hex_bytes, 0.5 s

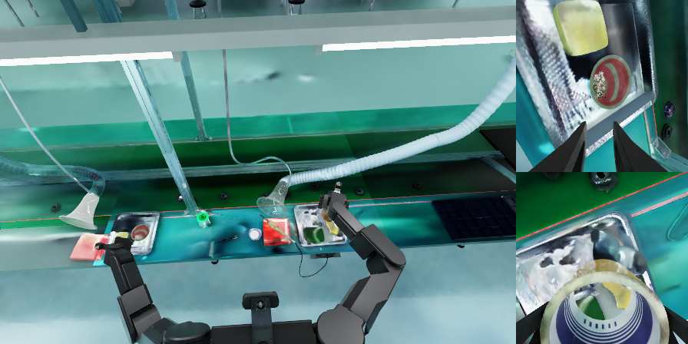R 344 1069 644, 12 94 33, 94 0 -33, 88. L -644 1129 493, -15 76 63, 21 -60 77, 23. Camera 1228, -1 77 63, 100 2 0

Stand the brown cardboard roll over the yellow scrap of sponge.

869AB48207CA8018303DE800800800800800800C2E
